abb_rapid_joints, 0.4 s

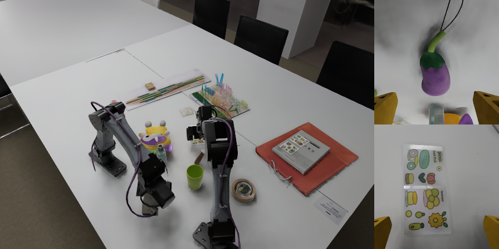R joints 43 121 80 -12 -2 -1, 380 52 52, 42 44 -79, 71 -70 -2, 92. L joints -98 114 82 -72 -13 46, -3 -4 66, 25 20 -95, -58 81 2, 75. Camera -357 -445 956, 57 45 -69, 62 -78 0
T_ROB_R: MoveAbsJ [42.7,120.9,80.0,-11.8,-2.4,-1.5], vmax, fine, tool0;
T_ROB_R: g_MoveTo 92.4;
T_ROB_L: MoveAbsJ [-97.5,114.2,82.4,-71.8,-12.9,45.7], vmax, fine, tool0;
T_ROB_L: g_MoveTo 74.7;

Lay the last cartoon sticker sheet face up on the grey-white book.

T_ROB_R: MoveAbsJ [43.9,122.0,82.3,-9.1,-3.1,-2.9], vmax, fine, tool0;
T_ROB_R: g_MoveTo 93.0;
T_ROB_L: MoveAbsJ [-97.6,113.6,82.3,-71.8,-13.0,44.8], vmax, fine, tool0;
T_ROB_L: g_MoveTo 73.6;
